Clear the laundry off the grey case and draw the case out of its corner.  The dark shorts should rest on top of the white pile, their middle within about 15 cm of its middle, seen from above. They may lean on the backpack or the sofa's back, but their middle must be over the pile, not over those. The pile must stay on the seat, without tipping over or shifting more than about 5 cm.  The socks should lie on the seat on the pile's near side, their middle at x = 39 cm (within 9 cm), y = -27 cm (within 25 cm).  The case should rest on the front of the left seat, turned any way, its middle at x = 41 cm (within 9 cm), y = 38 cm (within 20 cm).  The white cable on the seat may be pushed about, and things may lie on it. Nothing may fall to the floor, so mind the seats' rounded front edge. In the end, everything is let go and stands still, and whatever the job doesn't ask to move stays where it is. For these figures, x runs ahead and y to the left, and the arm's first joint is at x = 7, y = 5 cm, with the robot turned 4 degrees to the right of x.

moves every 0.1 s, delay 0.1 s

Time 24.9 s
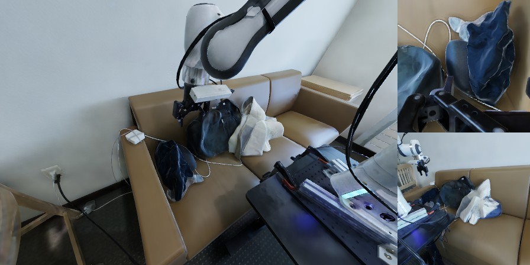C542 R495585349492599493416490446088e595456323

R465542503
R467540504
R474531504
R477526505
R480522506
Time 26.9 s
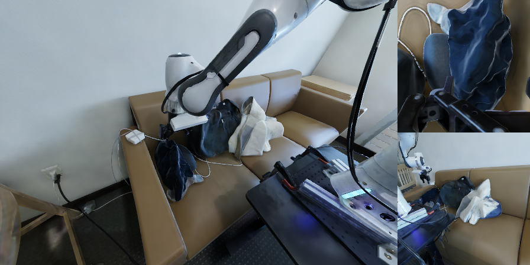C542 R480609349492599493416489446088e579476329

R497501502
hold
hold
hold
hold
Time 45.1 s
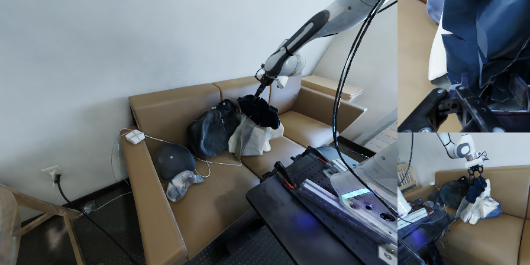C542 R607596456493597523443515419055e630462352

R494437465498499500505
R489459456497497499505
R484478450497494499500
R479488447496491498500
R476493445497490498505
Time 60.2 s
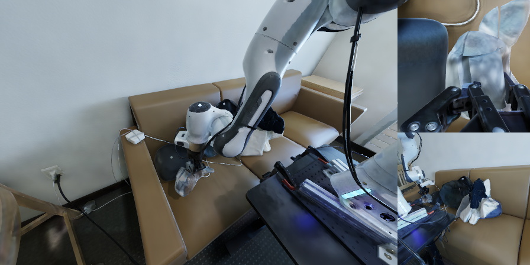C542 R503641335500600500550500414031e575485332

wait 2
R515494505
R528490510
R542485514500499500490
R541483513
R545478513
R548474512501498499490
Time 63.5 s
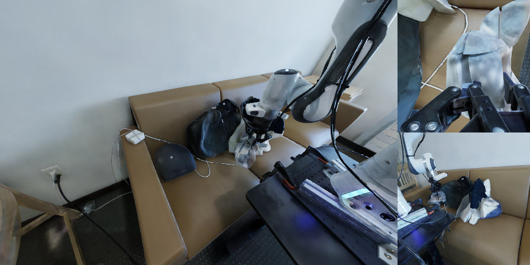C542 R579618364501600500557499418031e618453338

R539485508501498500490
R540485509
R540486509
R545486512
R539487509
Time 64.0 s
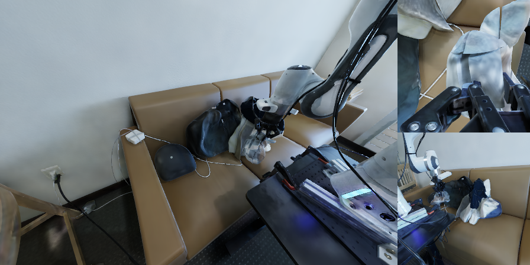C542 R592616370500600500558500419031e628451338

R540488509500499500490
R541489510
R545489512500498500490
R539490508
R541491508
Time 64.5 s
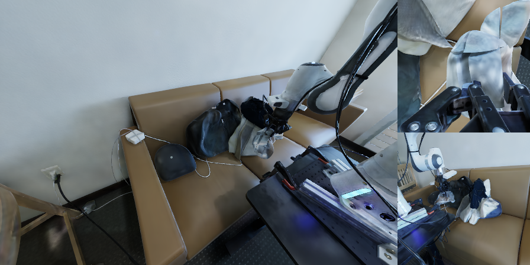C542 R606614377498600501559501420031e637449337

R541491508
R545491511499499498476
R539492508499499497486
R540492510499499497493
R541492512499498498500
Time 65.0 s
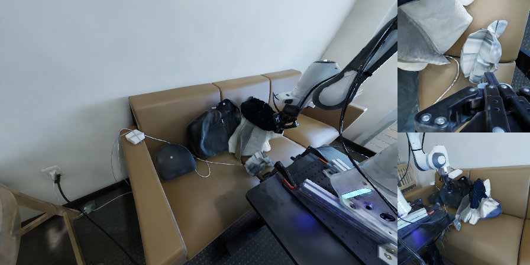C542 R620612383498600501560502420000e645449336

R544492514498498498500
R538493511
R539494511
R538495512
R542495514498499499500
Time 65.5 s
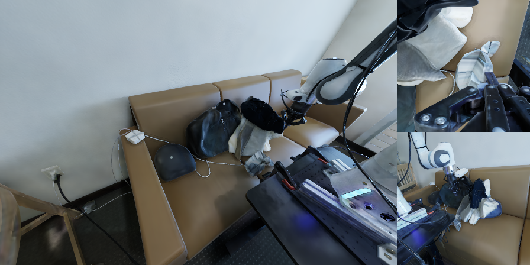C542 R633610389499600502562502421000e652449334

R534496510
R535498511
R535499512497499500500
R539499515497498501500
R531500511497499501500
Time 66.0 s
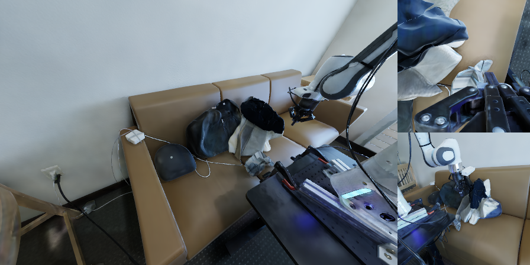C542 R648608396501600502563501422000e657449332

R532502512498499501500
R533503512497499502500
R538504515497499502500
R532504512497499502500
R531510512498499502500
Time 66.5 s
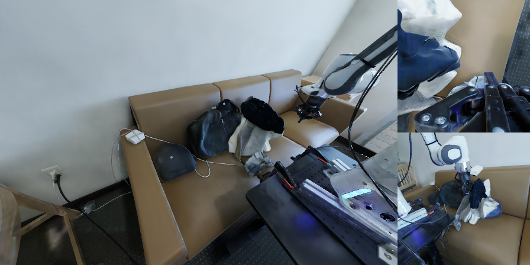C542 R662608402502600502564501423000e664451333

R531516512497499502500
R535521513497498502500
R530520510497498501500
R527528508
R524536506
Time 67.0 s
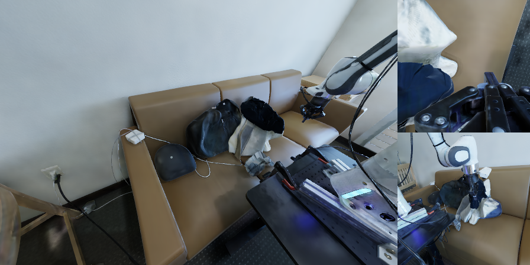C542 R673612408501600502565501424000e671456336

R524543506
R518537506
R512541506
R508544505
R507549504
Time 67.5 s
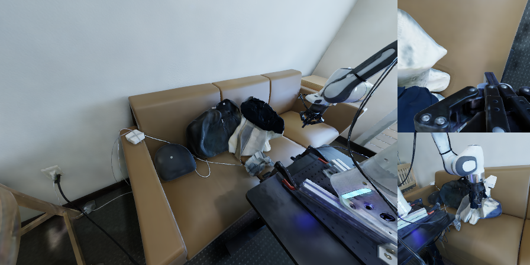C542 R680624409500600500566499425000e678466343

R504541503
R503543502
R503545502
R503549502
R502541502
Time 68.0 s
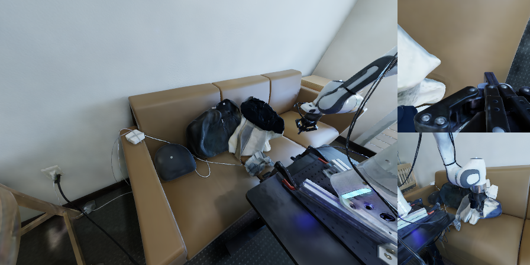C542 R682639409500600499567499426000e680477350

R502543502
R503543502
R504543502
R503541502
R502536502
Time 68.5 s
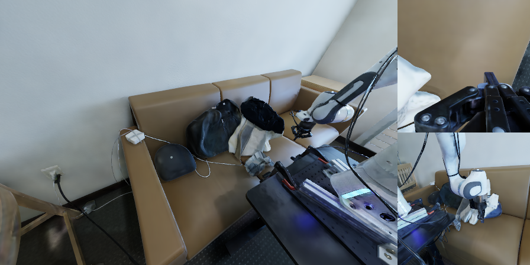C542 R683654409500600499567499426000e681489356

R501530502
R501524503
R501516503
R501513502
R501511501
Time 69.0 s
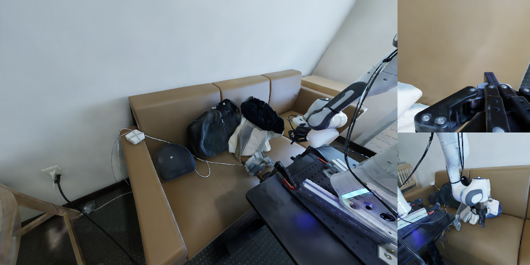C542 R683663409500600499567499426000e682498359

R500512501
R500512500
R500513500
R500512500
R500509500
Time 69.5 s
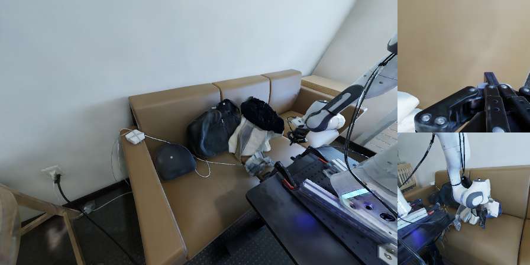C542 R683666409500600499567499426000e682501360

R500506500
R500503500501502500540
R500502500501502500540
R500502499501502500540
R500501499500501500540
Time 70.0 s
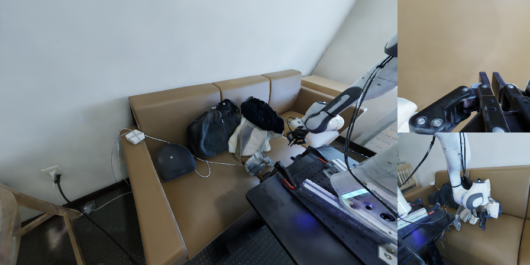C542 R683668409500600500566500425017e682503361

R500501499500501500537
R499500500500500500527
R500500500500500500517
R500500500500500500508
hold
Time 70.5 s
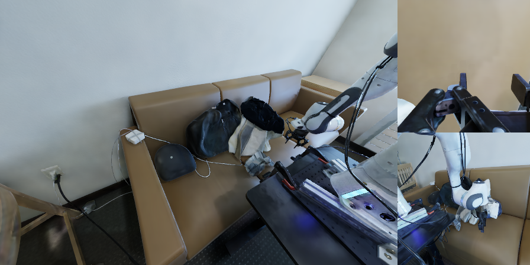C542 R683668409500600500566500424059e682502361

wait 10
R499478500
R498456500499501499500
R497434499498501499500
R495418495496502499500
R491410488495502499500
R492430483495502499500
